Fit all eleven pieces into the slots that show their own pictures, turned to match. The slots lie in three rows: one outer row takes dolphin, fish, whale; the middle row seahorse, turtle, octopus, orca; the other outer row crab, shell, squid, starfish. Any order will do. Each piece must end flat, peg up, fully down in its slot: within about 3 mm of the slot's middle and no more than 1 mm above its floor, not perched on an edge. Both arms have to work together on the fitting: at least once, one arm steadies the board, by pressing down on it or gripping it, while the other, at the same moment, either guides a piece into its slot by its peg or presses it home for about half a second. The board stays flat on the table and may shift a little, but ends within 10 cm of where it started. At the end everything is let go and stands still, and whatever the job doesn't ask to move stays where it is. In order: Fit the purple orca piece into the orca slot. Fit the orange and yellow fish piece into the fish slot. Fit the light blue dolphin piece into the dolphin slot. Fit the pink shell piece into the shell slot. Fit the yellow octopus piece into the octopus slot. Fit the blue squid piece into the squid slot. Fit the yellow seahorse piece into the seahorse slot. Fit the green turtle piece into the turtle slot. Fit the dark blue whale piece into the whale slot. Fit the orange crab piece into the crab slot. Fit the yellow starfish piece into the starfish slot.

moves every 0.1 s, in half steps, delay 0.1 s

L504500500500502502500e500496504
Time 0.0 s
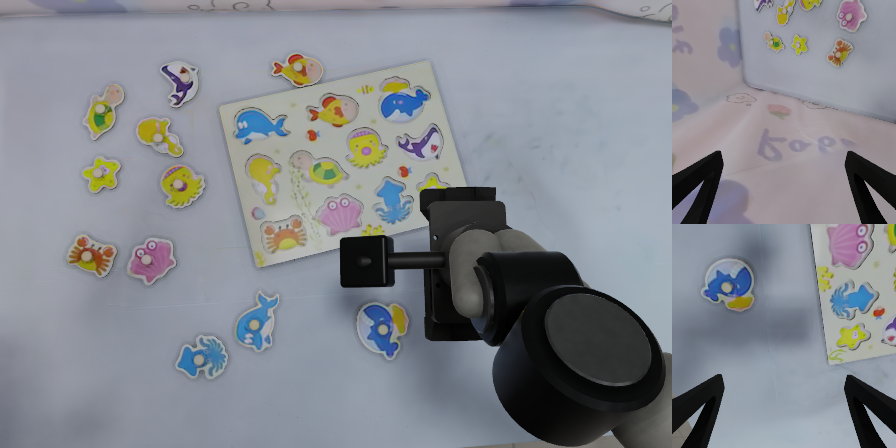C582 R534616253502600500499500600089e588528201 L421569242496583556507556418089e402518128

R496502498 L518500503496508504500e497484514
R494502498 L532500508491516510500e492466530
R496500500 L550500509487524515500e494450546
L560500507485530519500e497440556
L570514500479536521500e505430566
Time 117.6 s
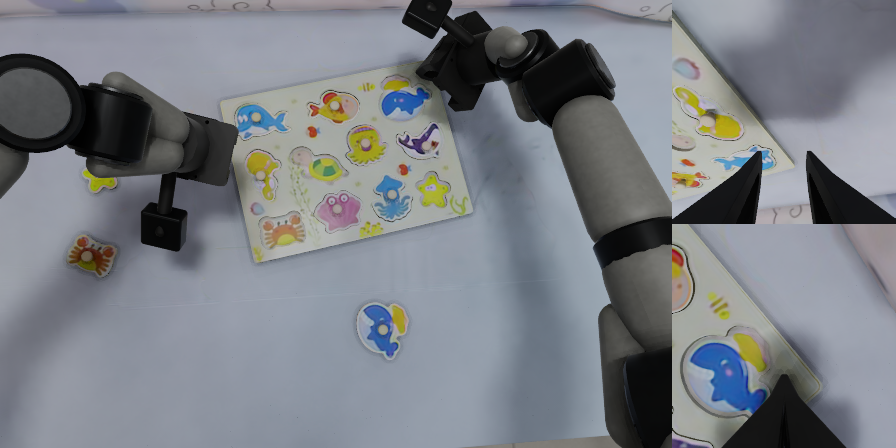C582 R538648321455586524546500589000e562567227 L466638290504598521403499522031e413565220

L424488540500492500500
L426490540500492500500
L432488536500492500500
L434486537500494500500
L432488536498494500500
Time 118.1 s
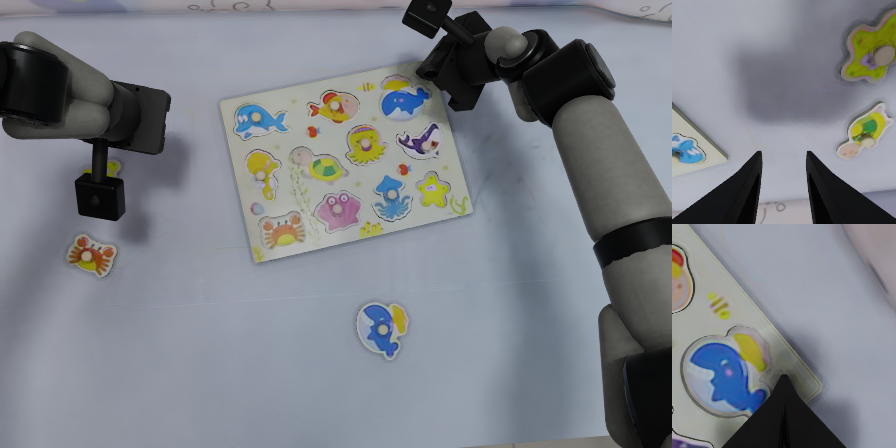C582 R538648321455586524546500589000e562567227 L448638298503598520401500517031e412562221

L436488537498494500500
L465486526
L477488523502496498500
L475492523
L467494522e511474515
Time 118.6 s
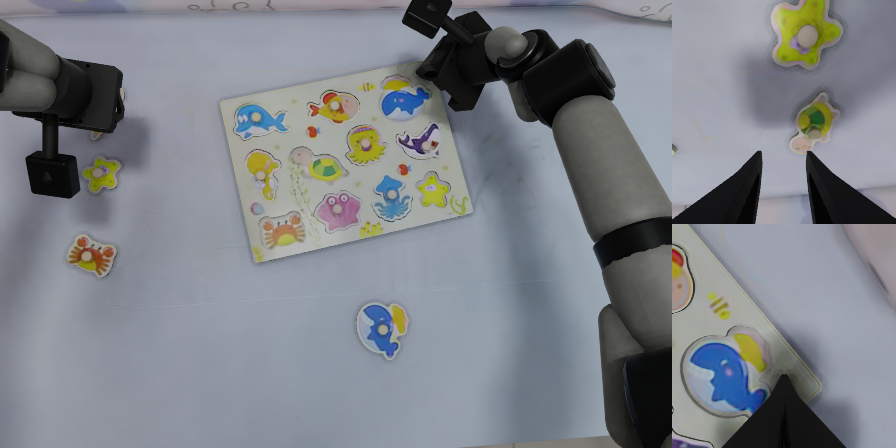C582 R538648321455586524546500589000e562567227 L436638303502598518401500514031e414560224

L471492520502496500500e511472515
L481486523
L491488518
L499496512
L499502510
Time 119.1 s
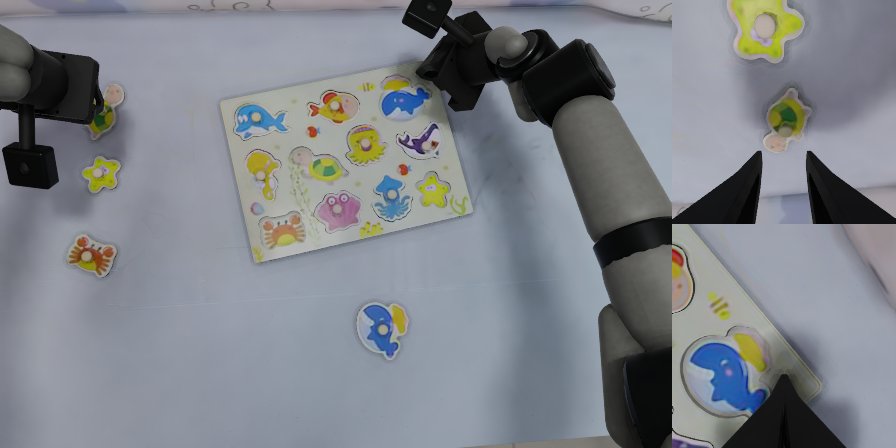C582 R538648321455586524546500589000e562567227 L431639305502598517401499512031e416557226

L502506508
L502506506e512490509
L500506506e514488509
L500498506
L503488512
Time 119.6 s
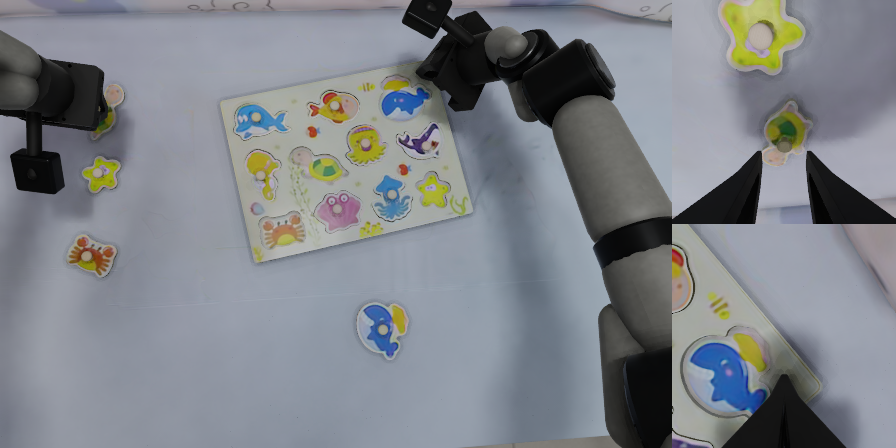C582 R538648321455586524546500589000e562567227 L430642304502599517401499512031e417557227

L503486512
L501490510
L501490510
L501490510
L502492508
L500496506
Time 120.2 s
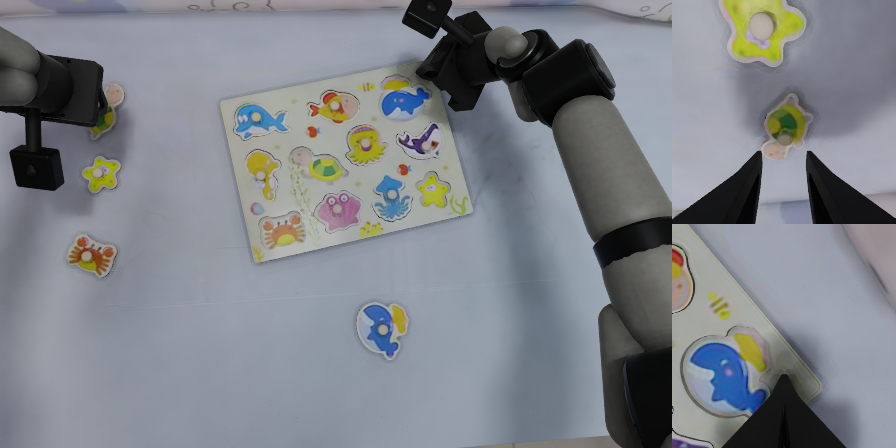C582 R538648321455586524546500589000e562567227 L431641305502598518401499512031e418556227

hold
hold
hold
hold
L498506504498500500500
L497510510
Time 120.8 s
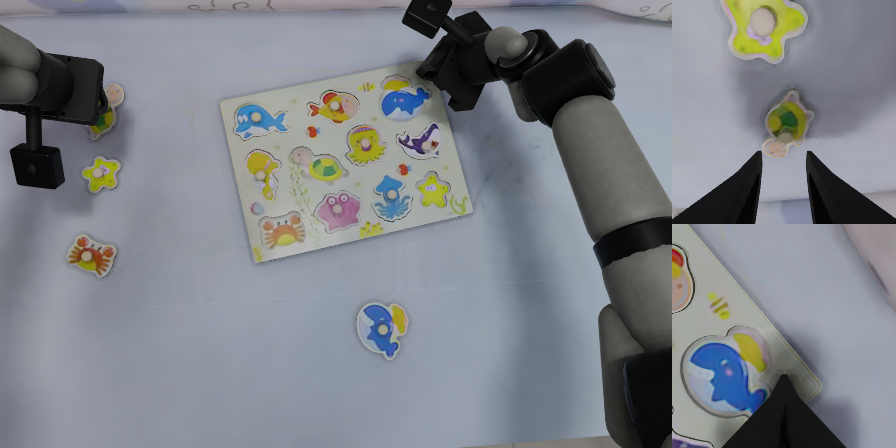C582 R538648321455586524546500589000e562567227 L430642305501598518401499512031e418556228

L502516508
L508516504e531490516
L506516500e529488514
L502512500
L506508504500500500500
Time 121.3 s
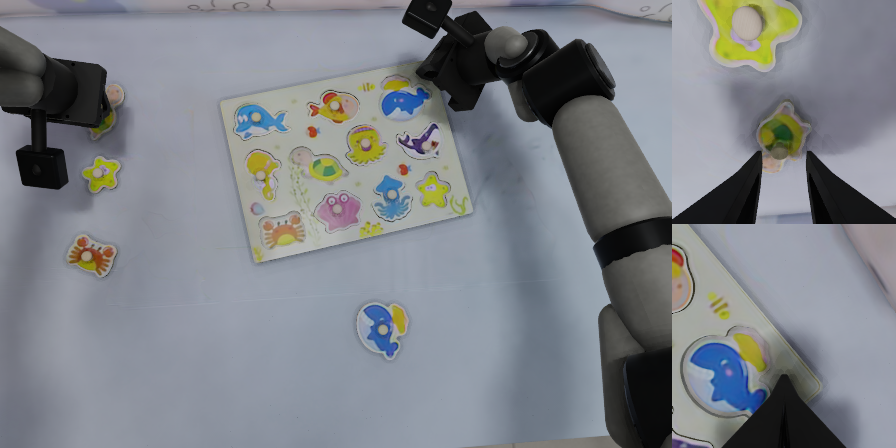C582 R538648321455586524546500589000e562567227 L430646306501599517401499512031e424554231

L504510500
L504514498
L502512500e524498509
L502510498e520496507
L502504498
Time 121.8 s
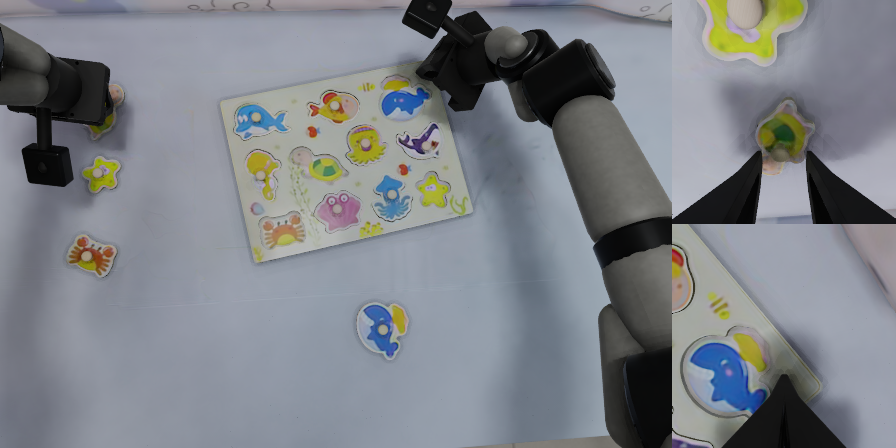C582 R538648321455586524546500589000e562567227 L430648307502598517401500511031e428554232

hold
L506498502
L504500500
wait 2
L504500500
L508498500
L506498500
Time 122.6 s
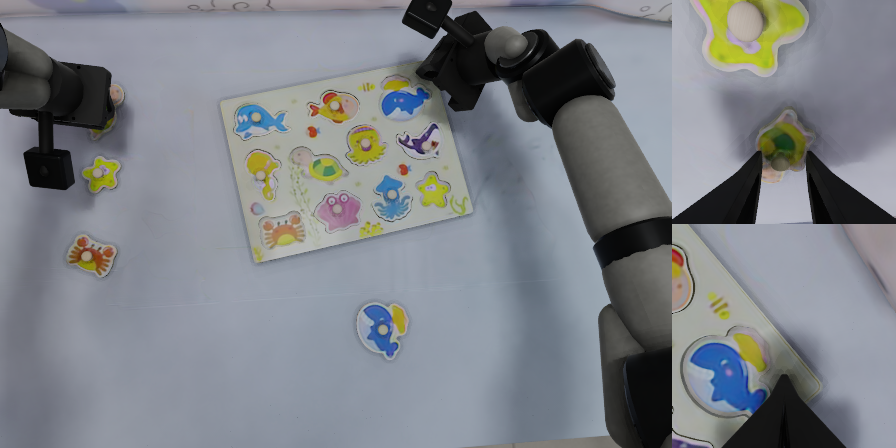C582 R538648321455586524546500589000e562567227 L430648306502599517401500511031e429554233

hold
L500498502500500500476
L500500500500500500476
L496488498498500500488
L498474498e492476500
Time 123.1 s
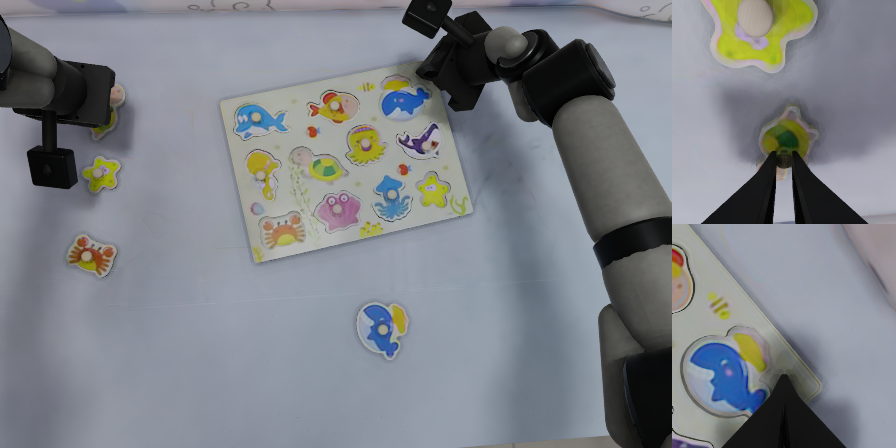C582 R538648321455586524546500589000e562567227 L431648307502599517401500511011e428553232

L510456499500492502500
L522446497502480502500
L538460494502472502500
L543482490502464504500
L551496483500462504500
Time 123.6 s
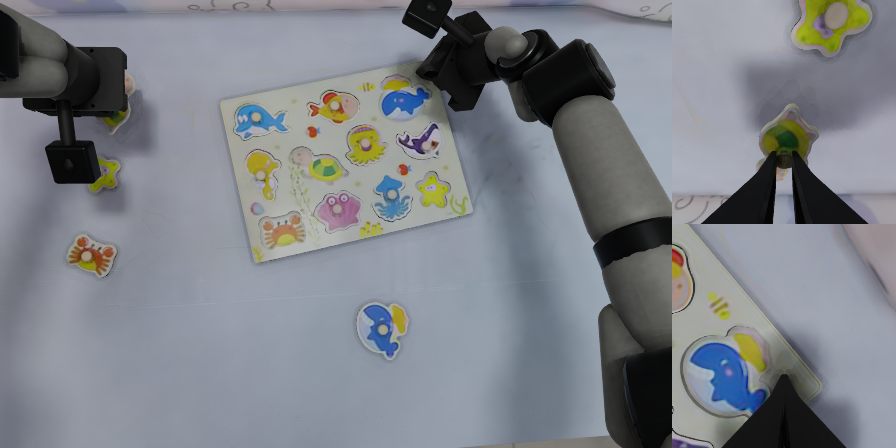C582 R538648321455586524546500589000e562567227 L439639306500598517400501495011e422547230

L555504477498462502500
L555504479500462500500
L555506477500462500500
L559506475498462500500
L563506477498462500500
